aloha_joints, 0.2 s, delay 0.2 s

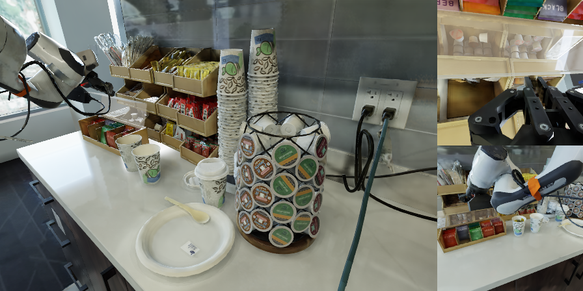R joints 21 50 -6 -65 -39 161 60, 894 272 226, 79 0 -62, 11 99 13, 15. Camera 38 -473 453, 86 29 -42, 30 -95 -4
[0.365, 0.868, -0.101, -1.129, -0.679, 2.814, 1.047, 0.17]

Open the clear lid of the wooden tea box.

[0.274, 0.970, 0.077, -0.905, -0.519, 2.626, 0.819, 0.00]
